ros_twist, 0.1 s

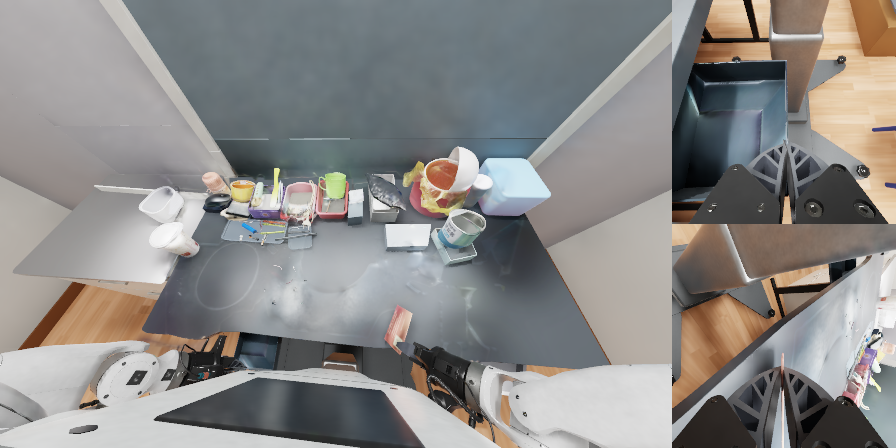R 99 -158 48, 32 65 -69, 26 64 72, 1. L 5 283 -38, -1 -50 -87, -100 0 0, 2. Camera 91 -18 630, 53 8 -84, 7 -100 -5

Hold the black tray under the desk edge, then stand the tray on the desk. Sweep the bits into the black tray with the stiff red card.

right_twist: {linear: {x: 0.112, y: 0.039, z: 0.028}, angular: {x: -0.94, y: 0.24, z: 0.48}}
right_gripper: {position: 0.000}
left_twist: {linear: {x: 0.000, y: 0.000, z: 0.000}, angular: {x: 0.00, y: 0.00, z: 0.00}}
left_gripper: {position: 0.000}
